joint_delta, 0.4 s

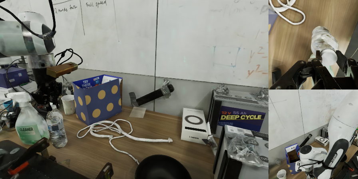R joints 8 14 28 -146 -20 159 -52, 348 283 199, 0 0 -100, -97 -25 0, 30. Camera 22 -267 468, 84 42 -35, 44 -90 -2

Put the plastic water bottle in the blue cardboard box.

R442415573490615440409471
